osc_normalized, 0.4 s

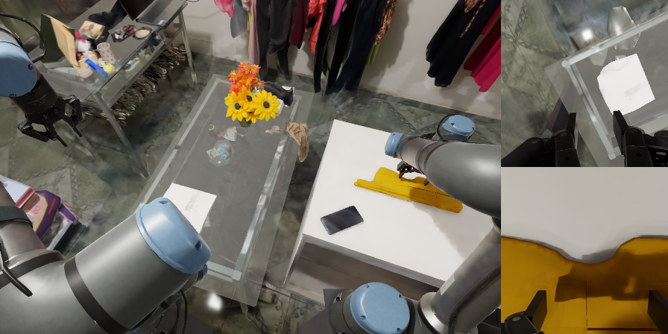R 472 -618 101, 0 0 -100, -35 -94 0, 87. L 357 457 503, -1 -1 -100, 76 -65 0, 36. Camera -95 -11 1031, 56 2 -83, 1 -100 -2

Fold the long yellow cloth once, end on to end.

[-0.005, 0.002, -0.021, 0.000, 0.000, 0.000, -1.00, 0.000, 0.000, 0.000, 0.000, 0.000, 0.000, 0.19]
